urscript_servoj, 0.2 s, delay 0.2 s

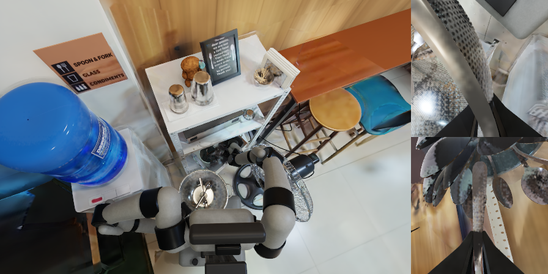R joints -59 5 -129 -61 -21 50 -17, 501 -141 -499, 76 -18 -63, 39 89 21, 9. L joints -19 69 -110 -116 -77 43 -16, 95 155 -544, 35 -21 -91, -53 76 -38, 12. Camera 36 56 680, 36 -2 -93, -3 -100 1
servoj([-1.0382, 0.0857, -2.2455, -1.0638, -0.3702, 0.8698, -0.2995]) # right
rq_move(231) # right
servoj([-0.3386, 1.2078, -1.9147, -2.0169, -1.3489, 0.7456, -0.2795]) # left
rq_move(222) # left

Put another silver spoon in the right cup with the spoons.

servoj([-0.9808, 0.0007, -2.3015, -0.8163, -0.5871, 0.5912, -0.3579]) # right
rq_move(255) # right
servoj([-0.3386, 1.2072, -1.9147, -2.0168, -1.3489, 0.7467, -0.2802]) # left
rq_move(255) # left
